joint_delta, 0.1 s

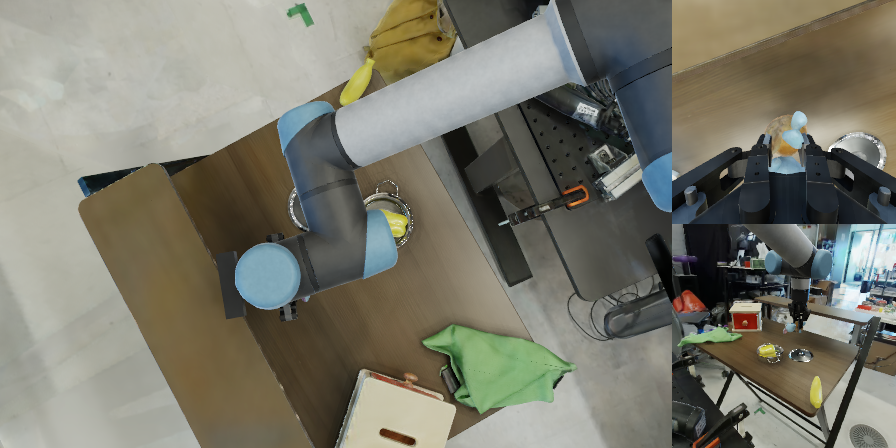R joints -183 -40 67 -118 -90 8, 781 93 82, 0 0 -100, -19 -98 0, 25. Camera 705 122 1105, -3 -8 -100, -93 36 0

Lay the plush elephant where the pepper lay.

R448473521507501239475
